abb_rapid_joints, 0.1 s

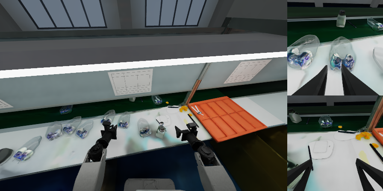R joints 30 -8 -2 127 -7 -29 7, 448 -221 124, 91 16 -37, 16 -99 -3, 89. L joints -28 8 9 -124 11 31 10, 458 282 106, 90 -12 -41, -10 -99 7, 27. Torso joints -310. Base. Camera 158 60 728, 71 0 -70, 0 -100 0
T_ROB_R: MoveAbsJ [30.0,-8.1,-2.3,127.4,-7.1,-29.1,7.0], vmax, fine, tool0;
T_ROB_R: g_MoveTo 88.9;
T_ROB_L: MoveAbsJ [-28.2,8.5,9.1,-123.7,11.4,31.2,9.7], vmax, fine, tool0;
T_ROB_L: g_MoveTo 27.4;
Set_torso [-310.0];
Set_base [0.0,0.0,0.0];

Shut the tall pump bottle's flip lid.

T_ROB_R: MoveAbsJ [29.6,-11.4,-2.7,127.6,-7.9,-30.0,10.5], vmax, fine, tool0;
T_ROB_L: MoveAbsJ [-27.0,12.3,12.2,-121.8,14.2,32.8,14.6], vmax, fine, tool0;
T_ROB_L: g_MoveTo 22.3;
Set_base [0.0,-0.1,0.0];
